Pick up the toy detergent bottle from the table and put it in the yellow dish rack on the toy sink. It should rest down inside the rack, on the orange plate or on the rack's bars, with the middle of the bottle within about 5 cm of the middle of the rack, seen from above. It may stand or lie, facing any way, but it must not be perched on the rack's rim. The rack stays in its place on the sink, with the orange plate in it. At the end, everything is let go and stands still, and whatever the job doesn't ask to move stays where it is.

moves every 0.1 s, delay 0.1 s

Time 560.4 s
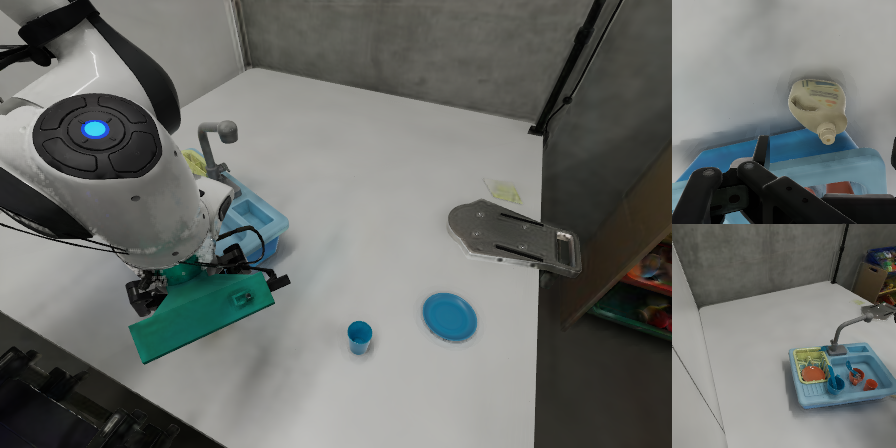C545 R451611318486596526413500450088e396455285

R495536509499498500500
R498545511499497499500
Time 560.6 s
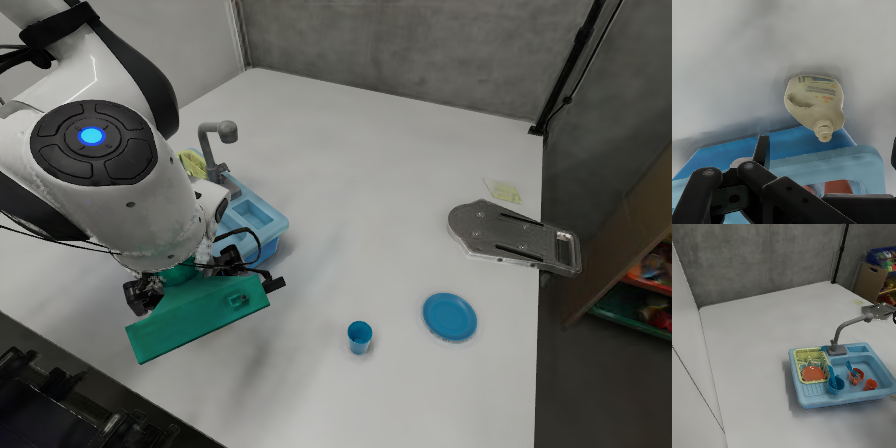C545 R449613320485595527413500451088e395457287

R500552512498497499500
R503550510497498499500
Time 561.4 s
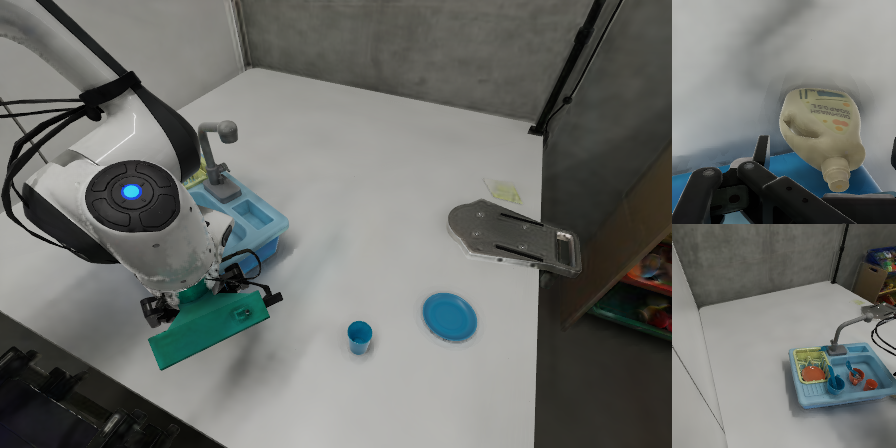C545 R447628323485596525414500449088e393470299

R505510501
R504510501
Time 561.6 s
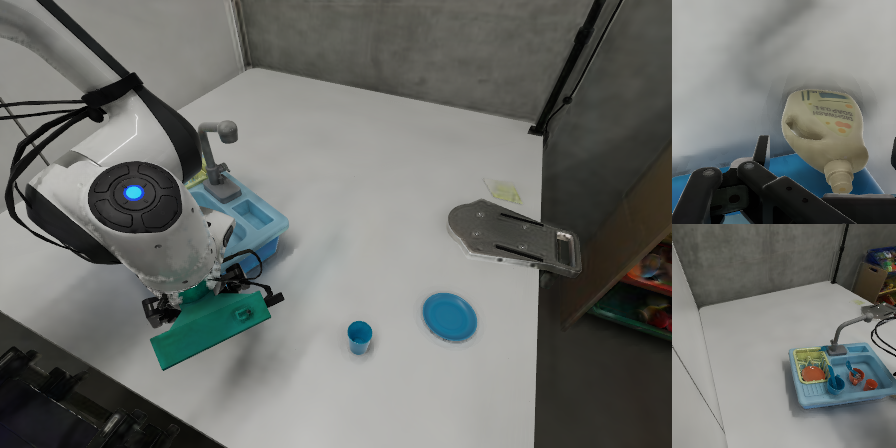C545 R447629324485595525414500449088e394470300

R504510500
R503508499
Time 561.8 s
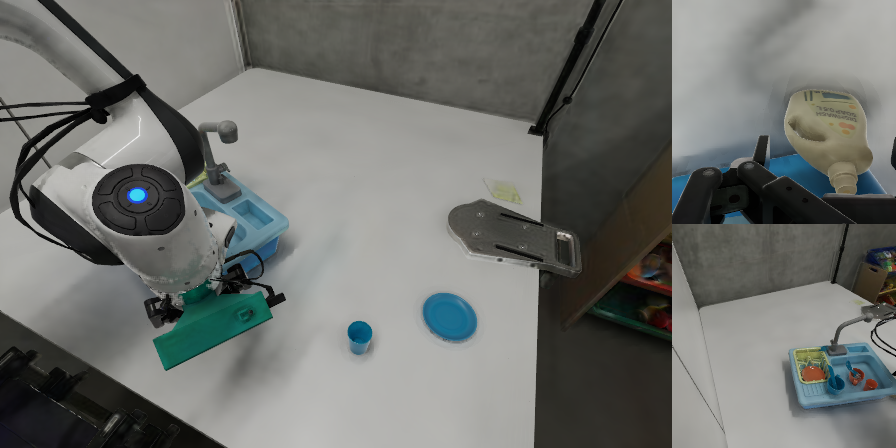C545 R447630324484595526414500449088e394472301

R502505500
hold
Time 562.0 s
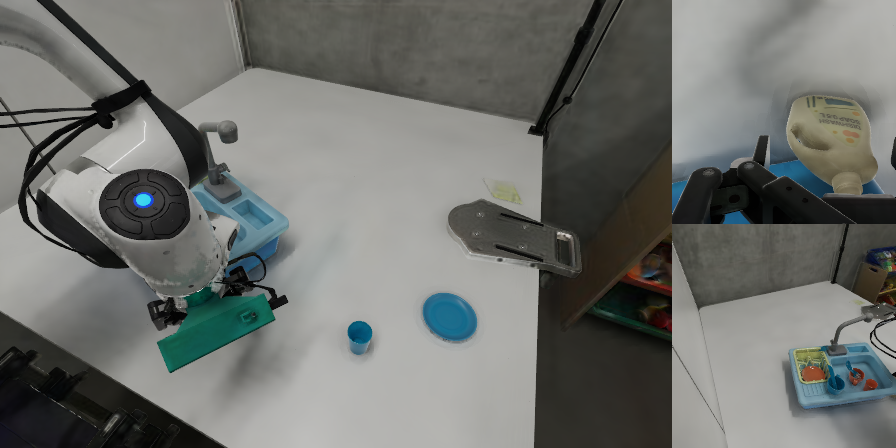C545 R448631324485596525414500448088e393473302

hold
R499497501
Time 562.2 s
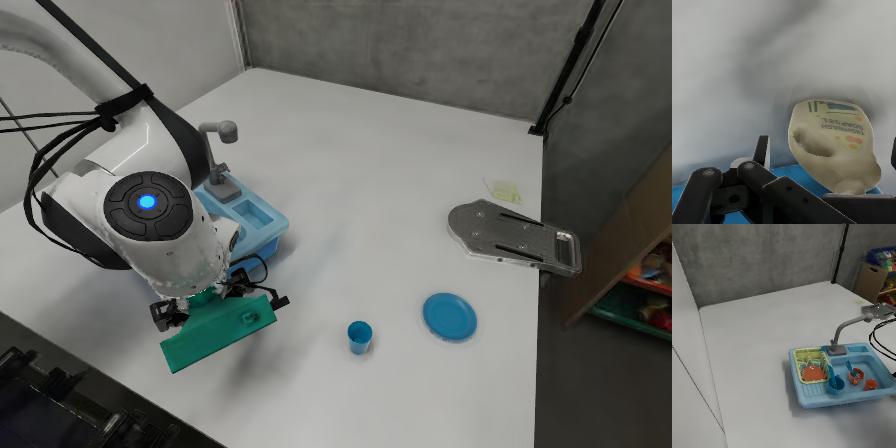C545 R448632324485596525415500448088e393474302

R499497500
R499497500
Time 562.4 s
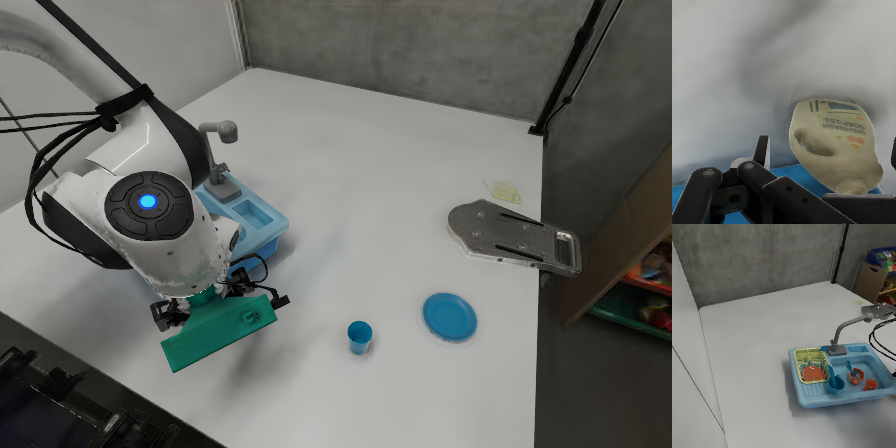C545 R448632324485596525415500448088e393474302

R499497500
R499497500
R499497500
R499497500
R499497500
R499497500
R499497500
R499498499
R499498498
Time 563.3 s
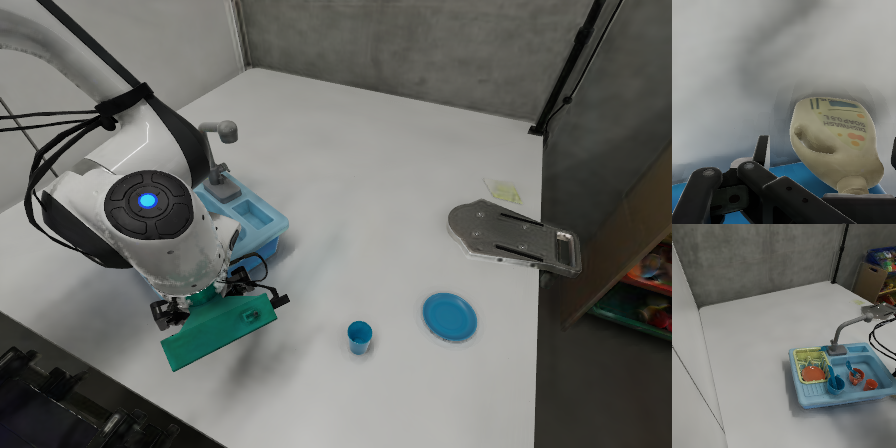C545 R448631324485596525415500448088e393473302

R499499498
R500499498
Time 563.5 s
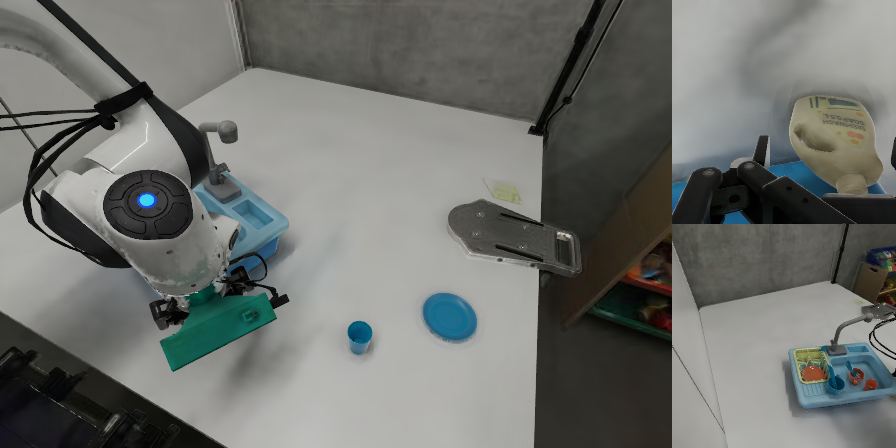C545 R448631324484596525415500448088e393473302

hold
hold
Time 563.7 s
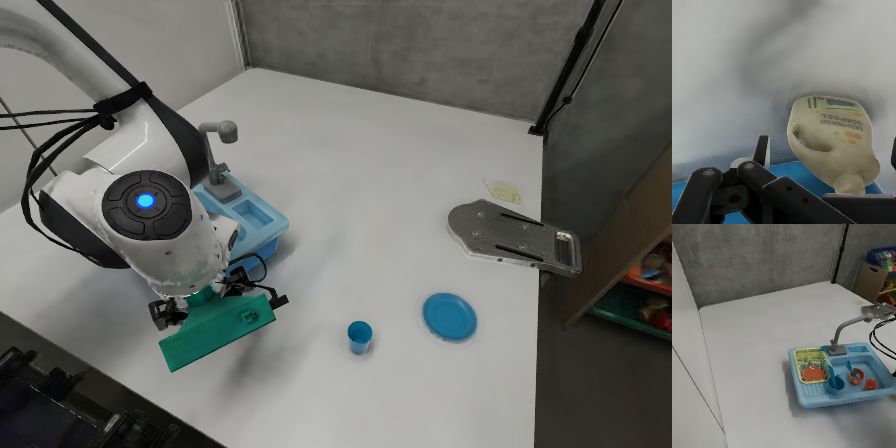C545 R448631324484596525414500448088e394473302

hold
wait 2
R501500498499500499460
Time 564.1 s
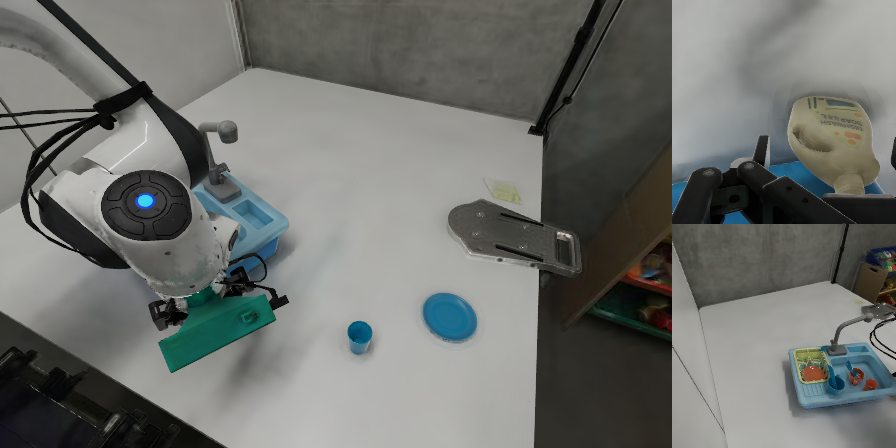C545 R448631324484596525414500448088e394473302

R502500496499500499460
R502500496499500499460
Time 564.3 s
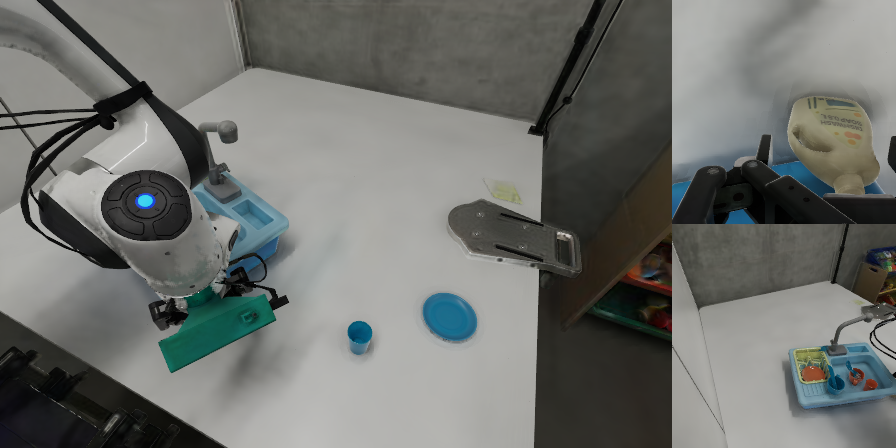C545 R448631324484596525414500448075e394473302

R502500497499500499460
R501500498500500499460
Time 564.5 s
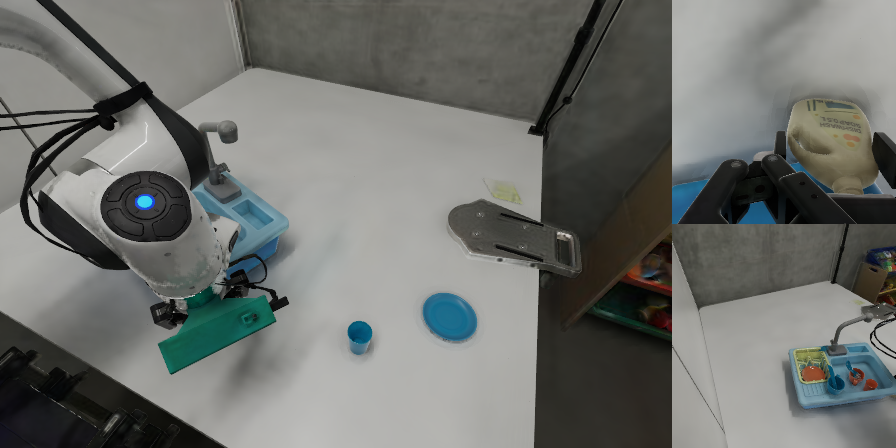C545 R448631323485596525414500449059e394473302

R501500499500500500460
R501500499500500500460
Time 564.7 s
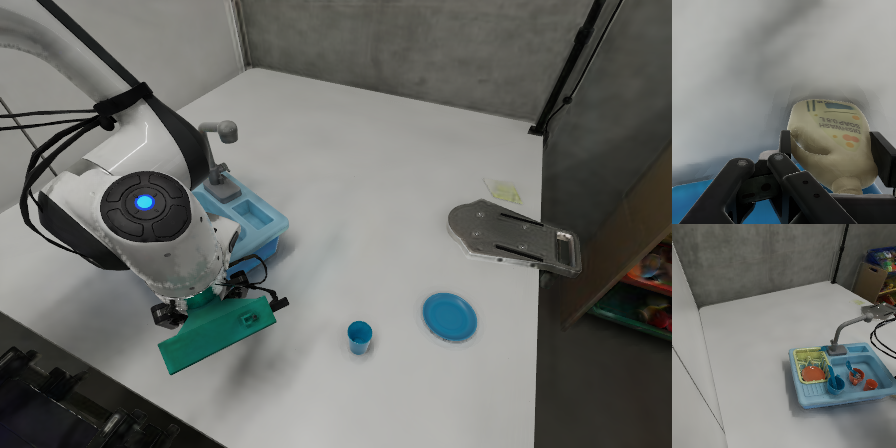C545 R448631323485596525414500449059e394473302

R501500499500500500460
hold
